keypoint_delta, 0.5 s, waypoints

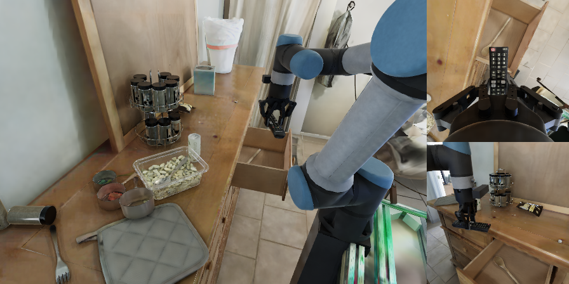R 244 424 827, 0 100 0, 99 0 10, 40. Camera 799, 2 53 85, 100 -4 0

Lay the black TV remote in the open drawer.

R538586611540500511461500489
